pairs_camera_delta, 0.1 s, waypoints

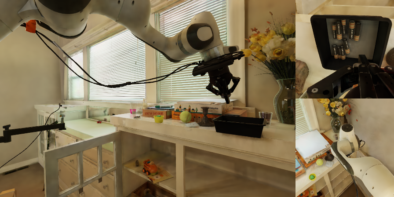R 325 7 587, 37 92 14, -72 19 67, 0. Camera 164, -2 -100 -3

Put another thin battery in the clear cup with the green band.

position x=+53 y=+18 z=-41 rotation rx=-1.8 ry=-1.8 rz=-4.8
